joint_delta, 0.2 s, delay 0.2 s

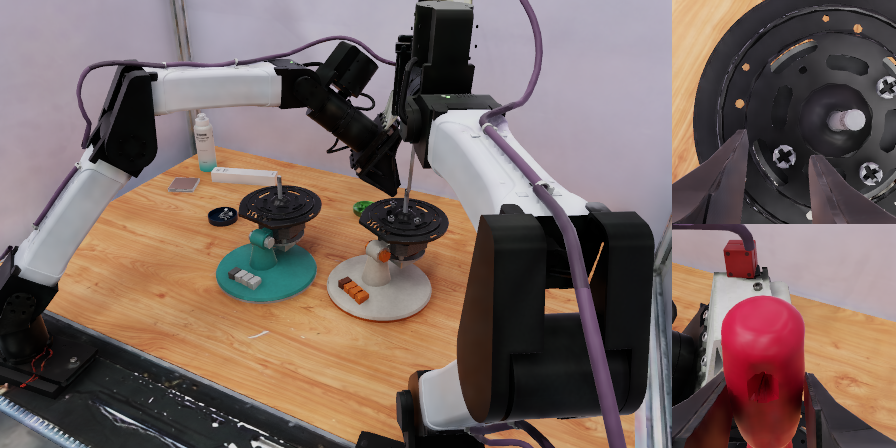R joints 23 56 57 -2 9 1, 339 -187 371, 97 25 -2, 25 -97 -2, 28. L joints -43 132 128 -37 21 17, 410 -142 185, 27 -74 -62, -93 -36 2, 26. Camera -369 -308 585, 81 28 -52, 33 -94 1

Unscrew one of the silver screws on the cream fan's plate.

R500500500500500500472 L491492439565493496501
